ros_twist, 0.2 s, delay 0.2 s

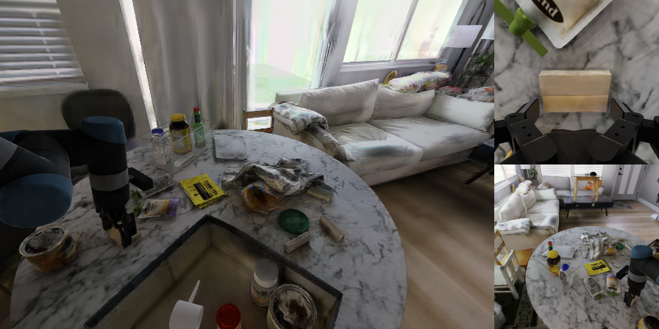R 325 10 19, -21 0 -98, 0 -100 0, 85. Camera 213 -466 494, 69 46 -56, 57 -82 2

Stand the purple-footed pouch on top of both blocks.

twist: {linear: {x: 0.001, y: 0.000, z: 0.067}, angular: {x: 0.00, y: 0.00, z: 0.00}}
gripper: {position: 0.085}
